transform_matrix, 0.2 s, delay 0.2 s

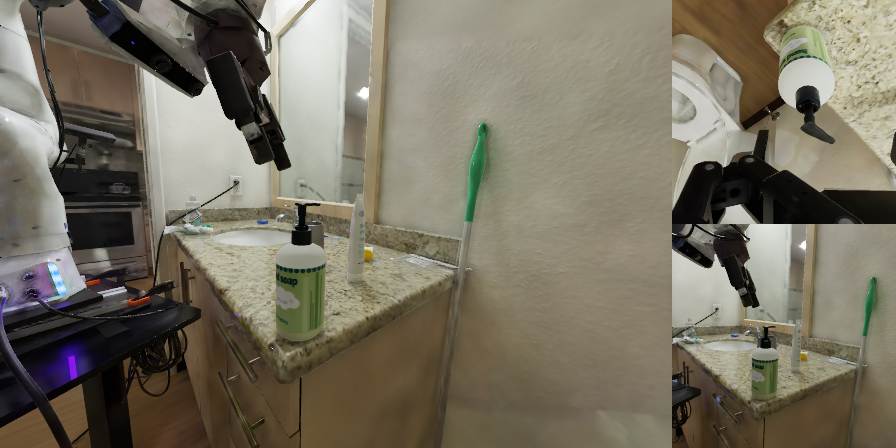R 64 -604 228, 14 -34 -93, 93 38 1, 89. Camera -190 -795 201, 91 38 -15, 39 -92 3
matrix: -0.348 0.926 0.143 0.064 0.862 0.377 -0.339 -0.604 -0.368 0.005 -0.930 0.228; gripper: 0.089

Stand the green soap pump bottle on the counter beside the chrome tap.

matrix: -0.345 0.928 0.137 0.066 0.862 0.372 -0.346 -0.623 -0.372 -0.001 -0.928 0.177; gripper: 0.073
